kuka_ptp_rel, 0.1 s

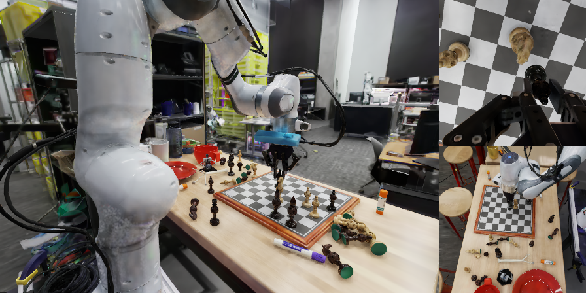R joints 5 4 -3 -127 2 133 -13, 537 24 96, 0 0 -100, -25 97 0, 21. Camera -103 -384 399, 64 73 -26, 75 -66 0

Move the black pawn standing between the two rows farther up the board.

PTP_REL {A1 0.02, A2 0.31, A3 0.02, A4 -0.19, A5 -0.02, A6 0.54, A7 0.00}
GRIP(0.2)
